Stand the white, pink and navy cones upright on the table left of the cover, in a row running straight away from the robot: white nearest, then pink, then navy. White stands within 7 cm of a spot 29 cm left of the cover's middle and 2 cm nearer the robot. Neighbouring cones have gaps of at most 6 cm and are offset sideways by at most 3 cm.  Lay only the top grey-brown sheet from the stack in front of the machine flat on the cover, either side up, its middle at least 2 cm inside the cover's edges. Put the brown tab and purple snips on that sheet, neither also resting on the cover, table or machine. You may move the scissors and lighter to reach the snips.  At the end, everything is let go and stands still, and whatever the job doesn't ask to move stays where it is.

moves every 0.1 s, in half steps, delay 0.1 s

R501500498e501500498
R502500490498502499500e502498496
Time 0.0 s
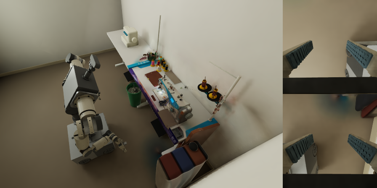C550 R451889379520598508541499409076e383792339 L338902567519598511540503408076e273787540 E500539

R505500480496504498500e502498490
R507500470495504497500e504496486
R512498461491504496500e507496481
R514496451489506495500e508494477
R516496443489508495500e508492473
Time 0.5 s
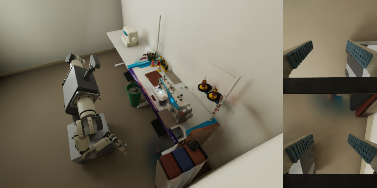C550 R453889371523597501538492408076e384791335 L338902567519598511540503408076e273787540 E500539

R519494436487510494500e511490468
R523490429486510491500e513488464
R524486425485510489500e512484461
R525482419485510489500e515482459
R529478414484510488500e516478457
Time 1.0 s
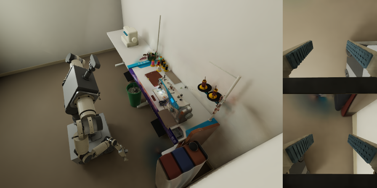C550 R459886352531594487527478406076e388787325 L338902567519598511540503408076e273787540 E500539

R533474412483510485500e519476456
R535468412486510482500e518472453
R537462412484510482500e520468452
R539458412485508480500e525466452
R541452413486506478500e523460451
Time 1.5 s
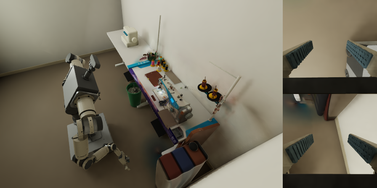C550 R469877328543585469513460409076e393779313 L338902567519598511540503408076e273787540 E500539

R542446416486506478500e526458455
R546442422490504475500e529454454
R546438427490502475500e529450456
R544434430491500476500e531448457
R546432440494498475500e532444460
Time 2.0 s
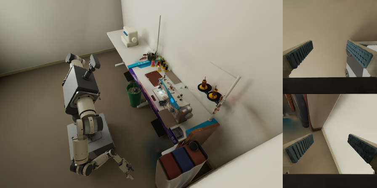C550 R481861306560569459498450414076e401767300 L338902567519598511540503408076e273787540 E500539

R545430446495496473500e534442465
R545428453497494474500e535438468
R543428461500492478500e538436471
R541428469501490479500e538432476
R541428475503488479500e538432480
